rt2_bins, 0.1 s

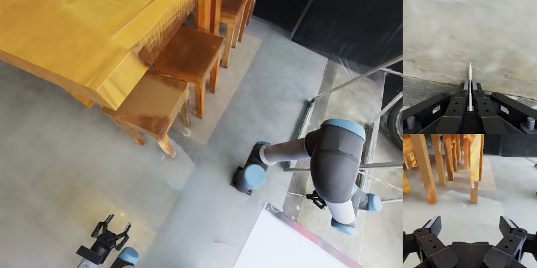R -472 -170 245, -10 93 -35, 99 10 0, 85. L 385 405 25, -41 -11 -91, 26 -97 0, 3. Camera -187 79 1071, -18 34 -92, 88 47 0

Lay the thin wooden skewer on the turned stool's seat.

0 128 128 128 128 128 128 0 128 127 131 128 128 128 255
